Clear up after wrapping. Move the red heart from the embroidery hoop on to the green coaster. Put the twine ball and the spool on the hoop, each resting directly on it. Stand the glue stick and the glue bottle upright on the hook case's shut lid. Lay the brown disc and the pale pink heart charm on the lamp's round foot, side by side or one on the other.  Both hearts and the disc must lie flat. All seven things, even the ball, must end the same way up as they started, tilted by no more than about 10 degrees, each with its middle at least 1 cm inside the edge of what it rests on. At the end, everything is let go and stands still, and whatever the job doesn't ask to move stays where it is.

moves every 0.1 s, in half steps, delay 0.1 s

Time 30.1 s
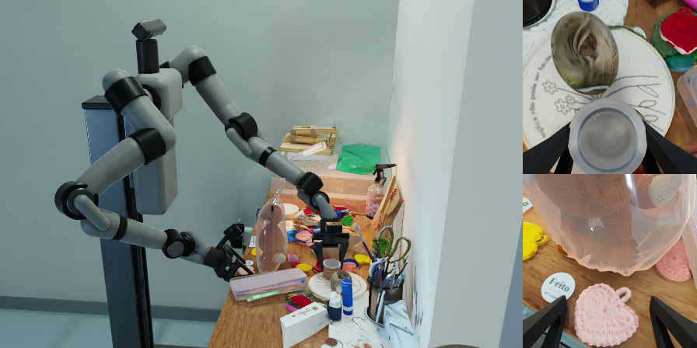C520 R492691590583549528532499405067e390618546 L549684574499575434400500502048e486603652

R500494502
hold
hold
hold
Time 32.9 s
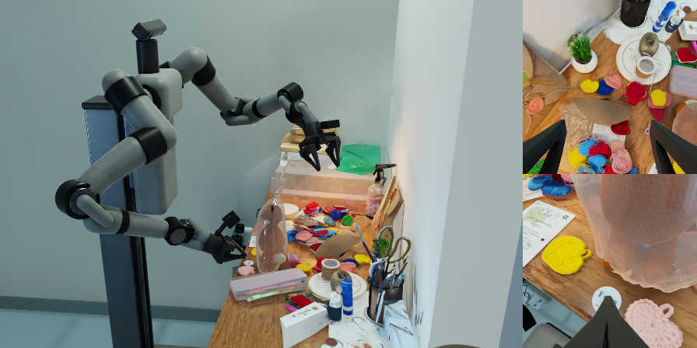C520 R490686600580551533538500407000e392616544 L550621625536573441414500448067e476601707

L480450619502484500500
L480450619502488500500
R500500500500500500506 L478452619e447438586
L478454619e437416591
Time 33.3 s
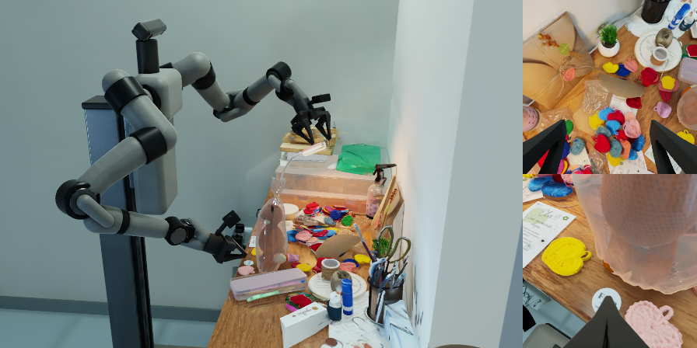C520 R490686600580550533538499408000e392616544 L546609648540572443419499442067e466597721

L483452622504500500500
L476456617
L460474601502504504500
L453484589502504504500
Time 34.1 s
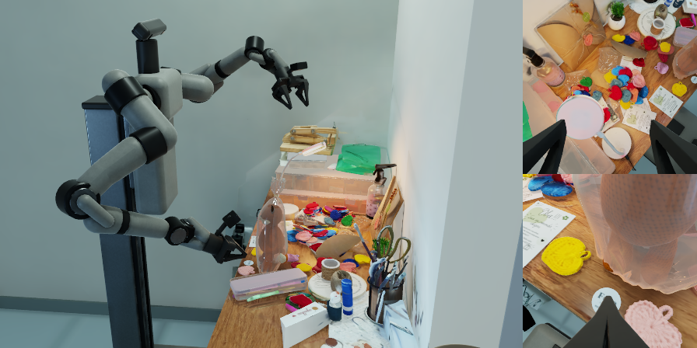C520 R490686600580550533538499408000e392616544 L531593685539573444417501444067e441587737

L464498540
L470496535
L484498522
L497498510e488496501
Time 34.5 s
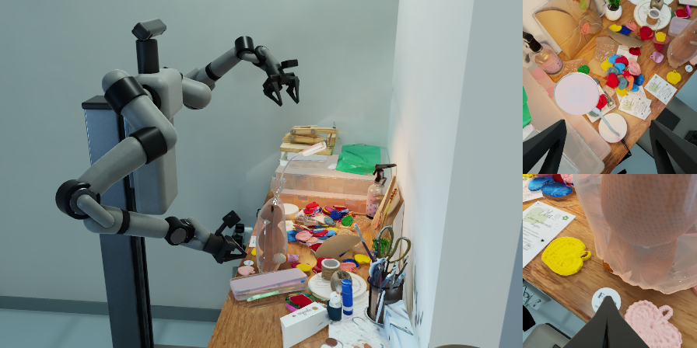C520 R490686600580550533538499408000e392616544 L525592691538573444417500445067e435591736

L503498506
L503498506
L502498504
L502496504
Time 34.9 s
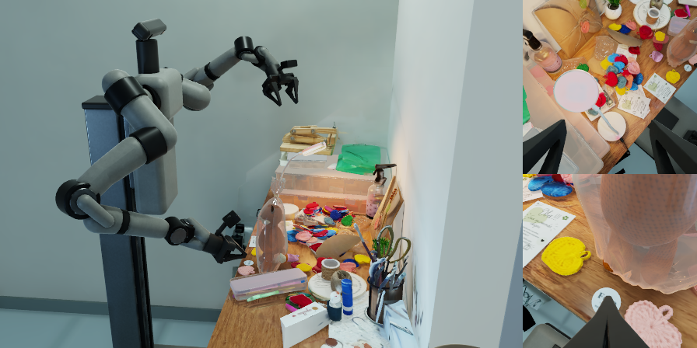C520 R490686600580550533538499408000e392616544 L525593691537573443417499444067e434590736

L502496504
L502496504
L502496502
hold
hold
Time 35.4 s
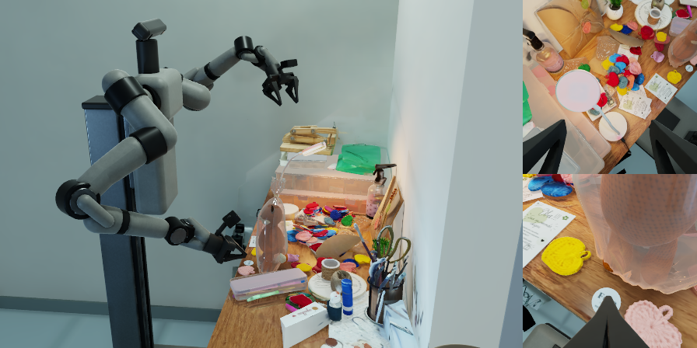C520 R490686600580550533538499408000e392616544 L525592692538573444417500444067e434590736

hold
R501496490500500500540
R500494480500500500540
R503492474500500498540
R503490474500500498536
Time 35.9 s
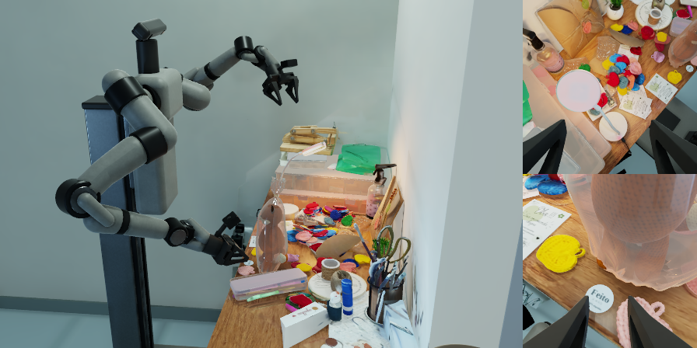C520 R490685596580550532538499408043e393614541 L525592692538573444417500444067e434590736

R499494476502500500524
R499496476500500500510
R500506480e516486484
R498516484e515494490
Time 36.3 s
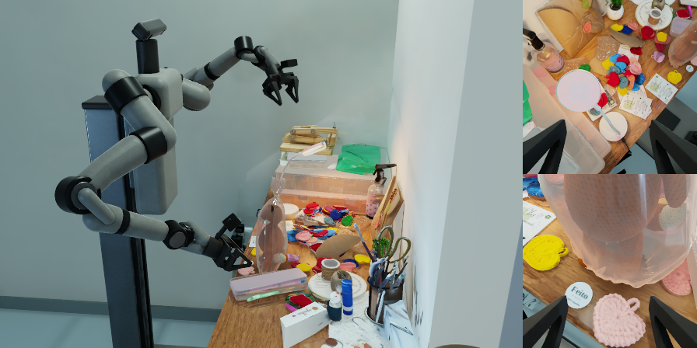C520 R490685592580550533538499407066e395611539 L525592692538573444417500444067e434590736

R501524486
R505522491
R504522502
R502520504
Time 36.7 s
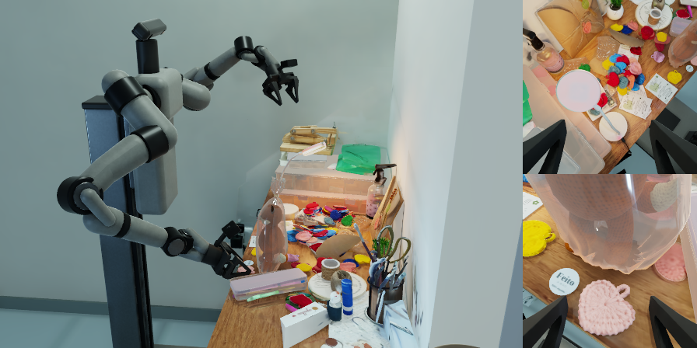C520 R490690589580551532538499407066e396612539 L525592692538573444417500444067e434590736

R504508504
R504500504
R502500504
R500500504
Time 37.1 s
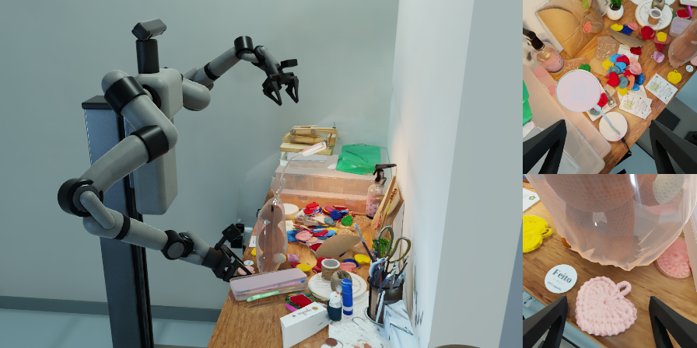C520 R490691589580550532537499407066e395614540 L525592692538573444417500444067e434590736

R500500504
hold
hold
hold
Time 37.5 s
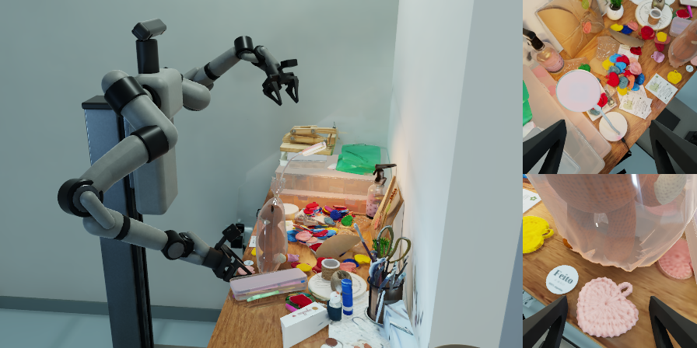C520 R490691590580550532538499407066e395614540 L525592692538573444417500444067e434590736

hold
R500500500502500500495
R500500500502500500495
R500500500500500500491
R500500500500500500491
R500500498500502500491
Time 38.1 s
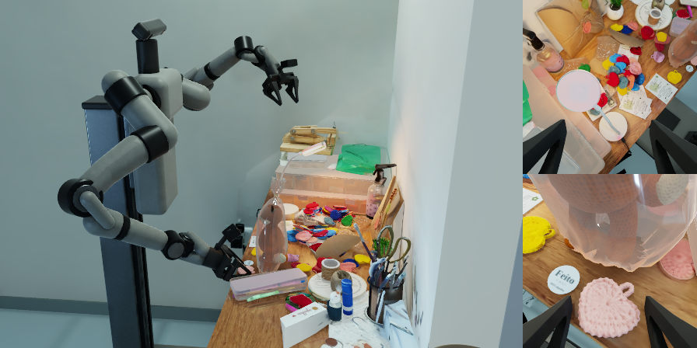C520 R490691590580550533538499408054e395614540 L525592692538573444417500444067e434590736

R500500498500502500491
R500500500500500500491
R500500500500500500491
R500500500500500500491
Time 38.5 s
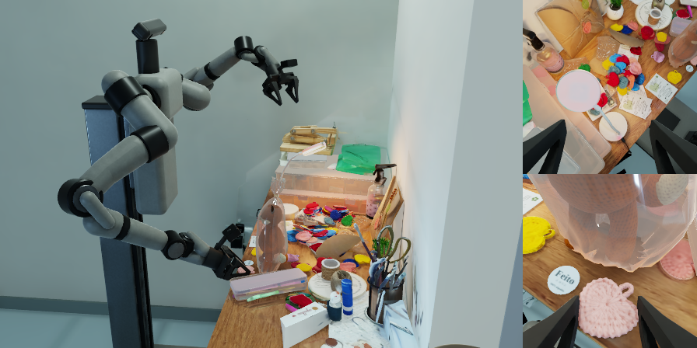C520 R490691590580550533538499407046e395614540 L525592692538573444417500444067e434590736

R500500500500500500495
R498492498500500500495
R496482498500500500495
R494480505500494500506
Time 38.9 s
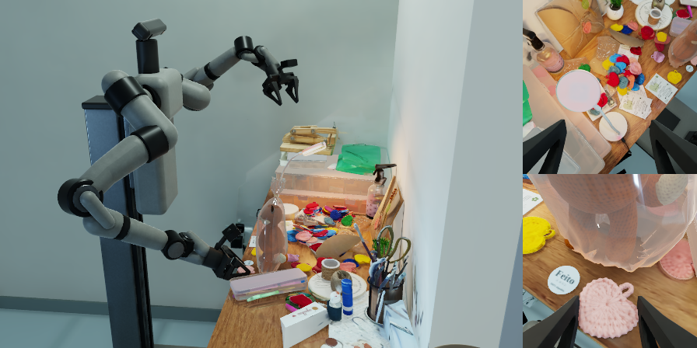C520 R490690590580550533538500407046e395613540 L525592692538573444417500444067e434590736

R493486511498490502500
R491494527498482504500
R492494543498474504500
R497494547498476502500e523496492
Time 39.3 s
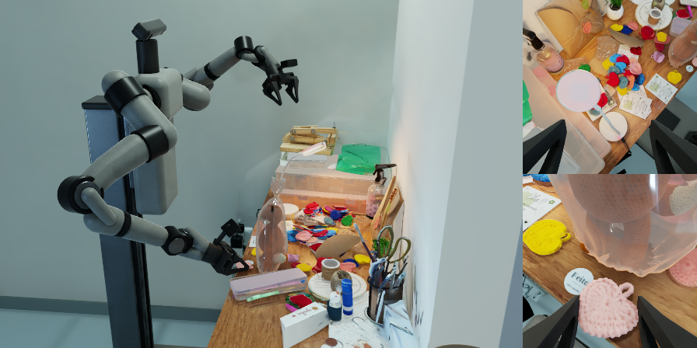C520 R488689594575552541548500412046e397611537 L525592692538573444417500444067e434590736

R503492544498480500500e522500496
R504494522498488500500
R507496505
hold
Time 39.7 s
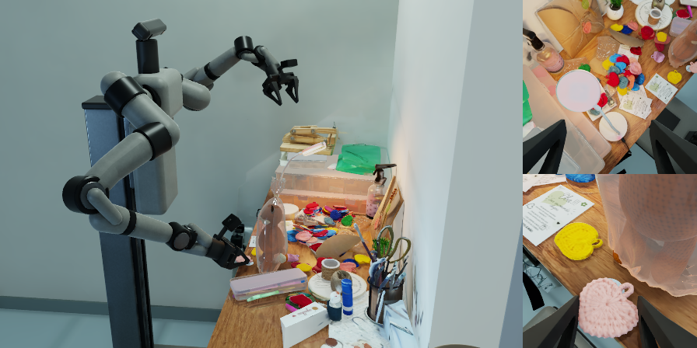C520 R489688600571553546555499416046e400611537 L525592692538573444417500444067e434590736

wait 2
R501496510
R502492520500496500500
R509486543502494500500
R514486557502492498500
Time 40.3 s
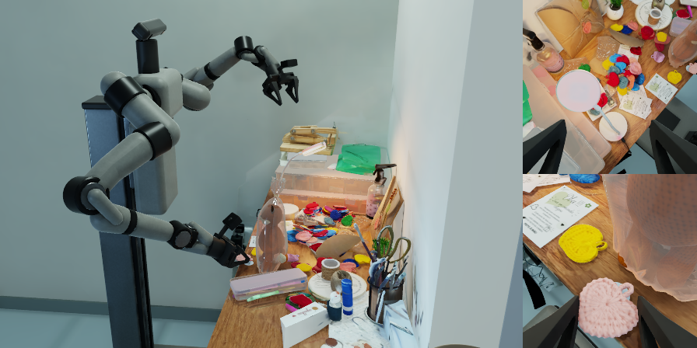C520 R489688603569554548557500418046e400613539 L525592692538573444417500444067e434590736

R521482580502490498500
R522484592502488498500
R532476613504484496500
R539480621502482496500
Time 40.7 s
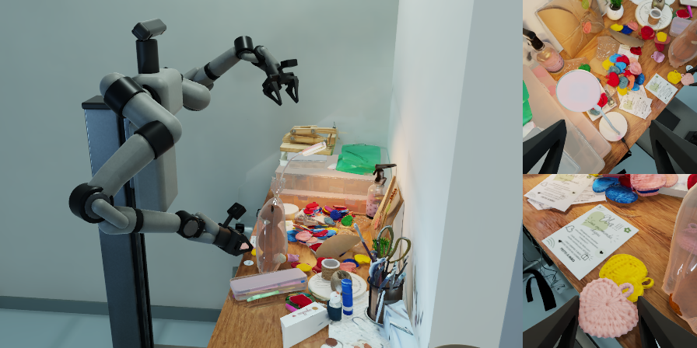C520 R492685623565553555565500424046e402622547 L525592692538573444417500444067e434590736

R547482624502482498500
R553480625502480496500
R563478620504476496500
R569478615504474496500
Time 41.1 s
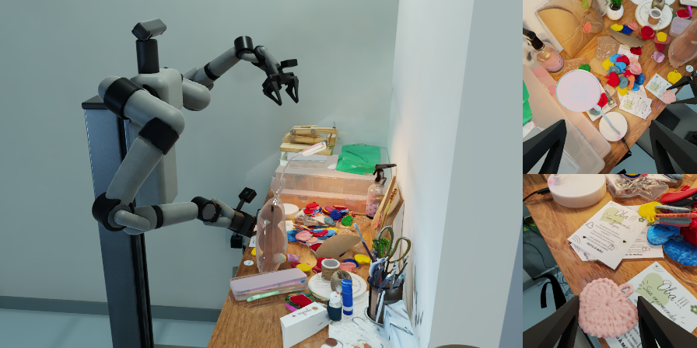C520 R500683649555552566576501435046e412632561 L525592692538573444417500444067e434590736

R571480603502474496500
R567482600502474496500
R561488586500476498500
R555492579500478498500
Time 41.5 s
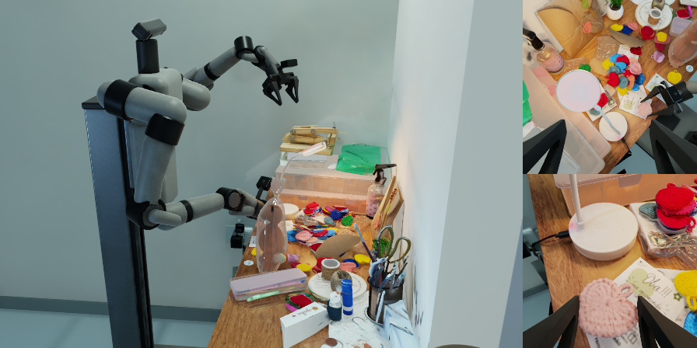C520 R512681668542551575587501450046e429636574 L525592692538573444417500444067e434590736

R546496570502482498500
R537498564502484498500
R528498553502488498500
R525498546502490498500
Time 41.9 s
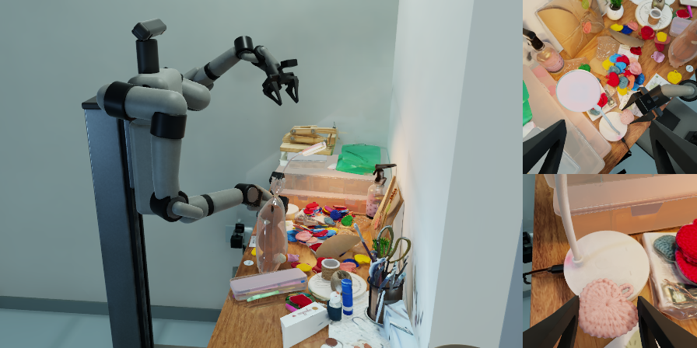C520 R520682680534551579592501460046e440635583 L525592692538573444417500444067e434590736

R517504530502492498500
R514508519
R507514507
R506518499
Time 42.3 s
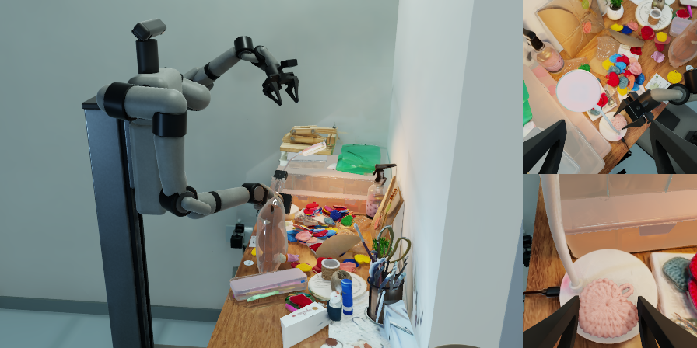C520 R521684685531550581593500464046e445634588 L525592692538573444417500444067e434590736

R504512498
R502506498
hold
hold
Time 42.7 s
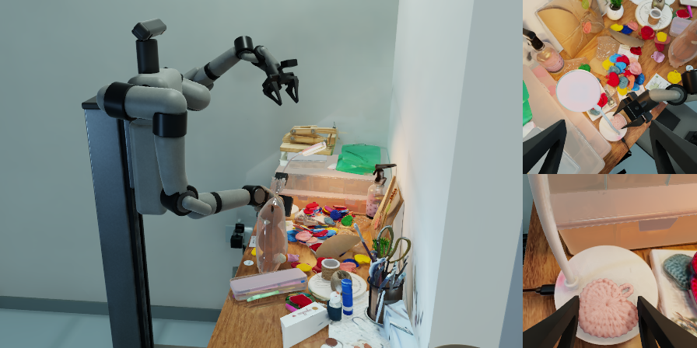C520 R522685685531550581593500464046e445634588 L525592692538573444417500444067e434590736

hold
hold
hold
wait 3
R500500500500500500514
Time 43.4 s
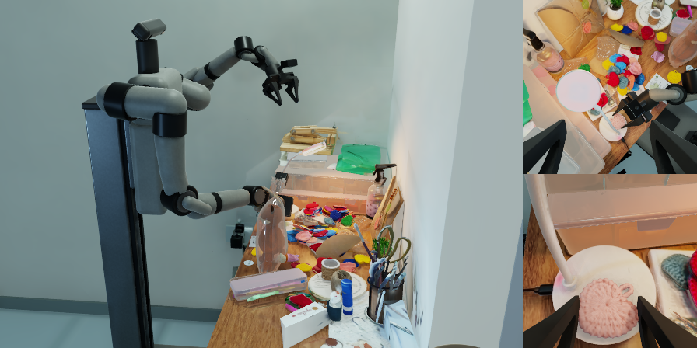C520 R522685685531550581593500464046e445634588 L525592692538573444417500444067e434590736

R500500500500500500514
R500500500500500500509
hold
R500488500
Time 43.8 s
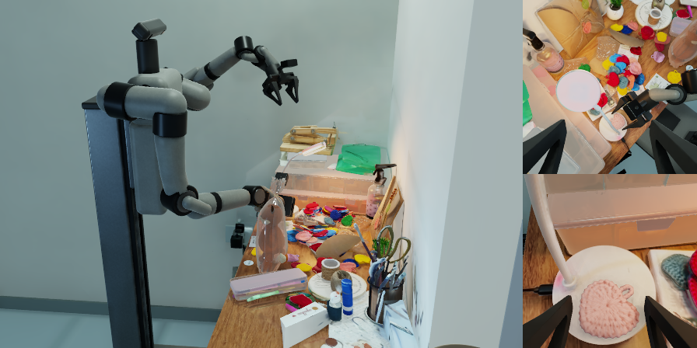C520 R522685685531550581593500464058e445634588 L525592692538573444417500444067e434590736

R502476498
R507458491498504502500
R508454483494506503500
R517440472492510503500
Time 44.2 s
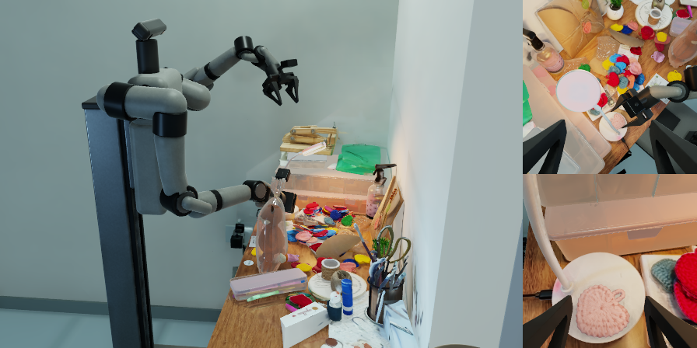C520 R524678683533552579592501461058e445634586 L525592692538573444417500444067e434590736

R526430461490516503500
R538420444488520503500
R543412433486522505500
R552412418486526505500
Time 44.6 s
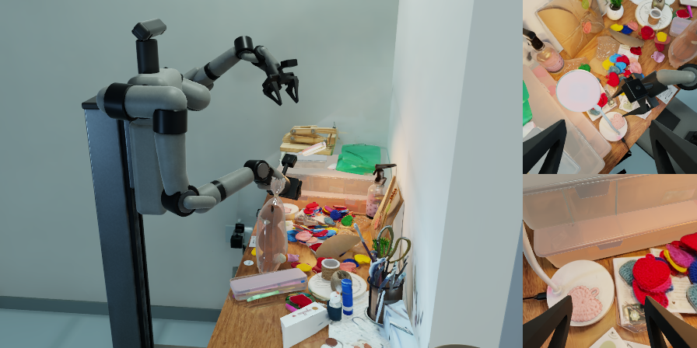C520 R530663673540559570586501450058e448632583 L525592692538573444417500444067e434590736

R555414412486526505500
R550428404489524507500
R552434398490524505500
R547446388490522505500
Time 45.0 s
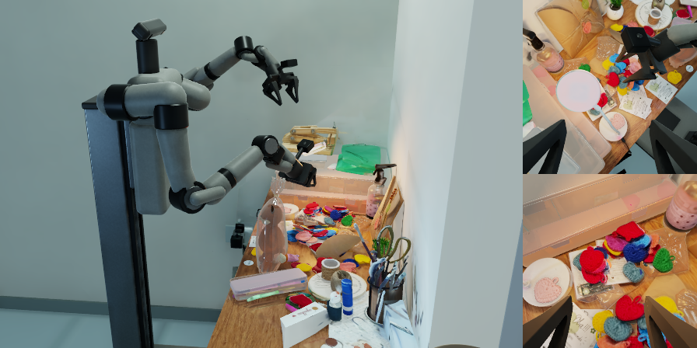C520 R542648654549566557575501434058e453628579 L525592692538573444417500444067e434590736

R540458385491520507500
R534474380493518507500
R529484378493518507500
R517502374493518507500
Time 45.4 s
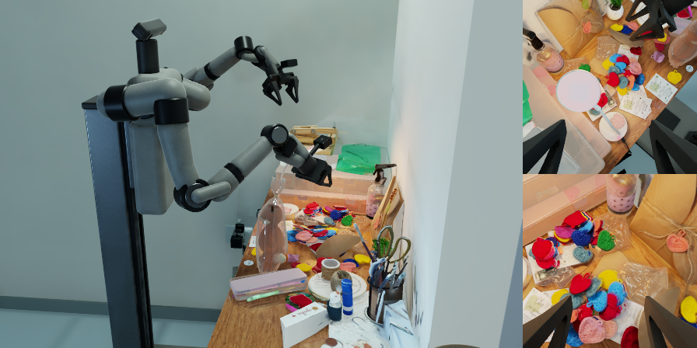C520 R551641629553571546564501424058e455625572 L525592692538573444417500444067e434590736

R509508372494518505500
R496522372495516507500
R487536373495516507500
R479544376497516506500
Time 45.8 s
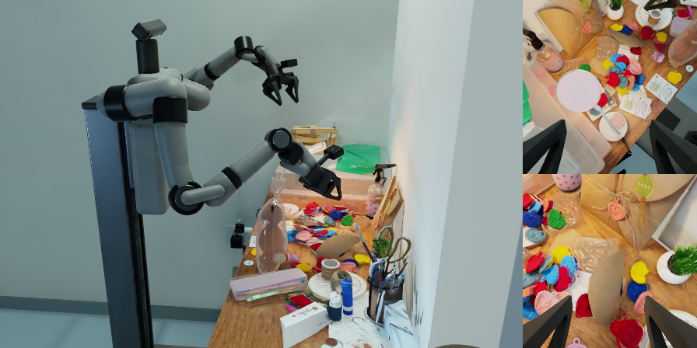C520 R553643602557574536554499416058e451624562 L525592692538573444417500444067e434590736

R475546380499514506500
R471548382497514506500
R470550385497514506500
R466548387499514506500
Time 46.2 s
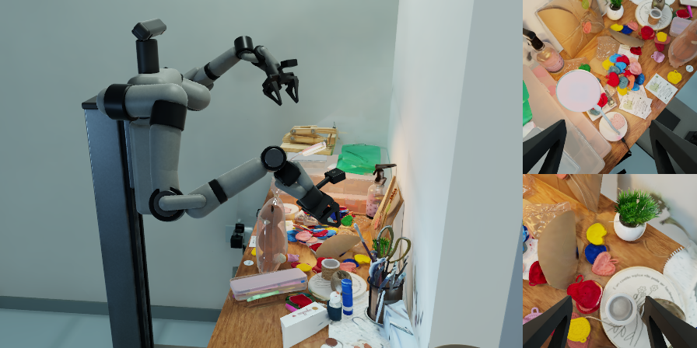C520 R548652573559576527542500409058e440624553 L525592692538573444417500444067e434590736

R466550385499514506500
R464554391497512508500
R465552399497512508500
R470542411499512506500
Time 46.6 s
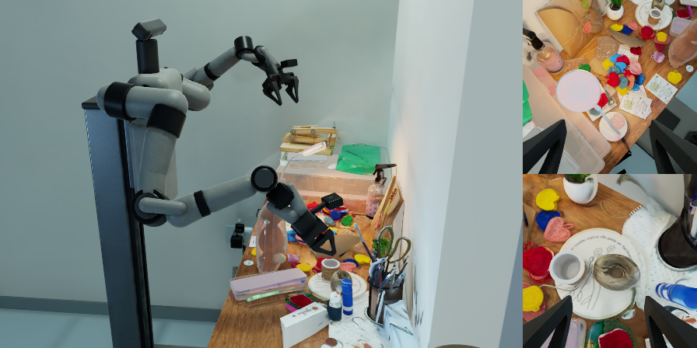C520 R543661551559578520533499406058e432624548 L525592692538573444417500444067e434590736

R473538414499510506500
R475536430501508506500
R477532434500508504500
R482528448500506504500
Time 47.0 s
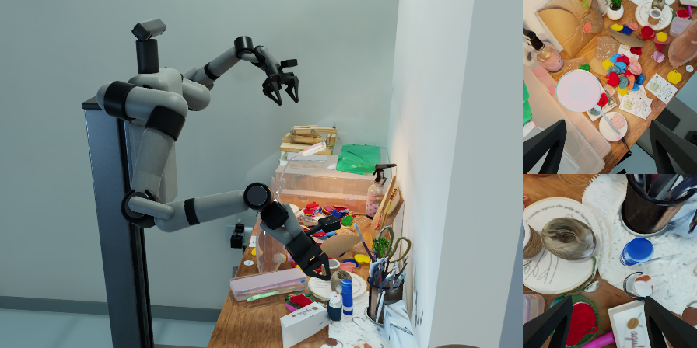C520 R539666537558580516527500404058e429623546 L525592692538573444417500444067e434590736

R483526454498506504500
R488520467
R493518473500504502500
R495512486
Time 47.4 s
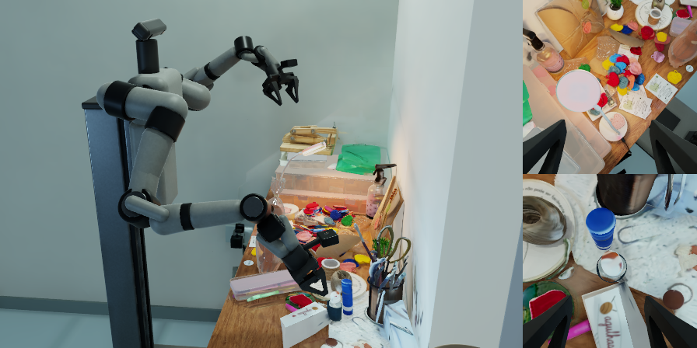C520 R536671529557581514524500403058e428623545 L525592692538573444417500444067e434590736

R498502496
hold
hold
hold
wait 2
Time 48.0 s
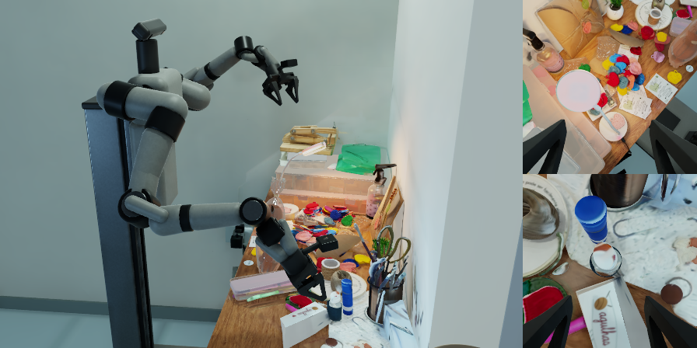C520 R536671528557581514523500403058e428623545 L525592692538573444417500444067e434590736

hold
R508512503
R517526508
R526542513
R532548517
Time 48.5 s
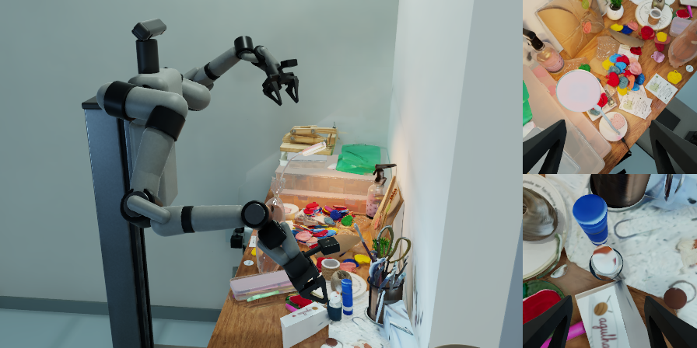C520 R538676530557581515524501403058e431623546 L525592692538573444417500444067e434590736

R533542511
R533538511
R529532509
R525528509
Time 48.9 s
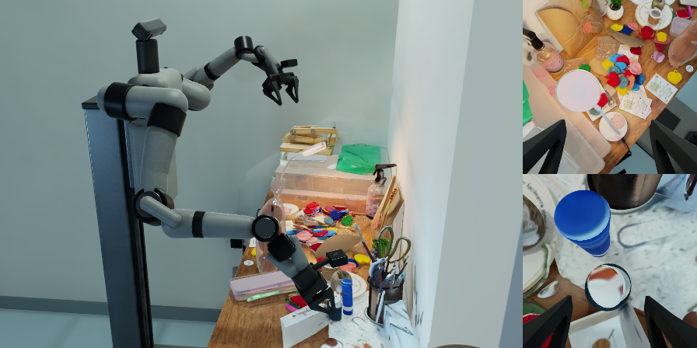C520 R544684531557581515523501403058e436623549 L525592692538573444417500444067e434590736

R519520506
R517516506
R511508507
R505504506
